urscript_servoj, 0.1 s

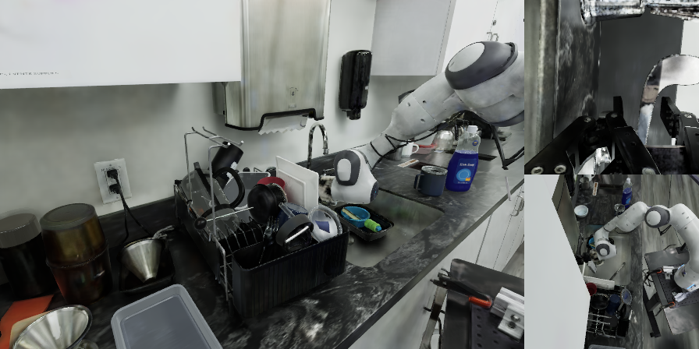R joints -61 68 38 -89 133 144 -100, 751 -298 210, 98 -4 -18, 18 1 98, 40. Camera 244 552 622, 55 -76 -35, -81 -58 -1
servoj([-1.0611, 1.1934, 0.6716, -1.5597, 2.3242, 2.5095, -1.7468])
rq_move(138)

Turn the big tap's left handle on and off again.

servoj([-1.0678, 1.1863, 0.6744, -1.5713, 2.3161, 2.5090, -1.7432])
rq_move(255)
